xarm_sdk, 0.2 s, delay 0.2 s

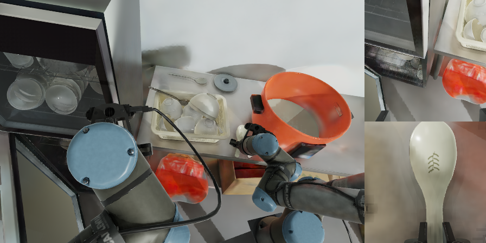R 393 -282 63, 42 -18 -89, -50 -86 -7, 17. L 262 232 430, 46 1 -89, 0 -100 -1, 88. Camera 5 184 932, 54 -21 -82, -21 -97 11
right.set_servo_cartesian([392.6, -282.5, 63.3, -175.6, -26.9, -32.2])
right.set_gripper_position(169)
left.set_servo_cartesian([261.5, 231.8, 430.5, -179.6, -27.7, 0.0])
left.set_gripper_position(850)

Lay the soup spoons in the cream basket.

right.set_servo_cartesian([381.0, -277.1, 89.6, -175.5, -27.0, -32.3])
right.set_gripper_position(0)
